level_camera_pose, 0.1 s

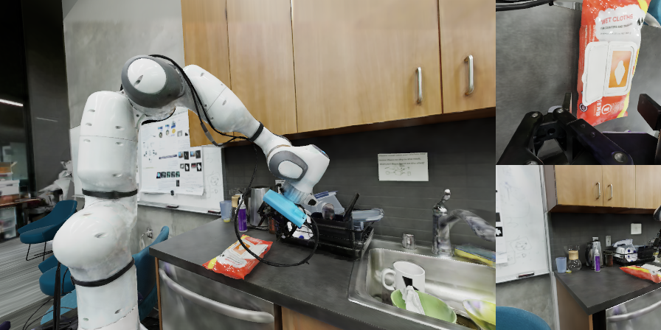R 59 259 707, -47 82 33, -73 -57 37, 78. Camera 524, 0 2 100, 100 6 0
R515565427453582533427443537078

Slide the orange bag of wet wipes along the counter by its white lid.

R514568428453582534427443537058
